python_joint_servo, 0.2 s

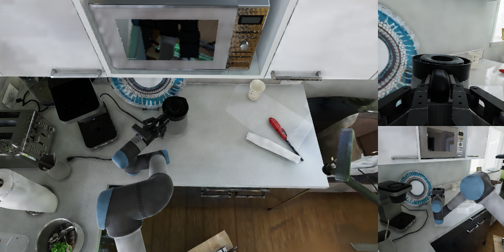R joints -166 -35 87 -224 -143 6, 744 125 179, 78 -62 -9, -63 -78 1, 25. Camera 176 0 1220, 46 0 -89, 1 -100 0
arm.servo_j([-2.892, -0.611, 1.518, -3.905, -2.493, 0.107])
arm.gripper.move(0.025)

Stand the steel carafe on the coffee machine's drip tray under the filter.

arm.servo_j([-2.892, -0.618, 1.517, -3.908, -2.496, 0.108])
arm.gripper.move(0.000)
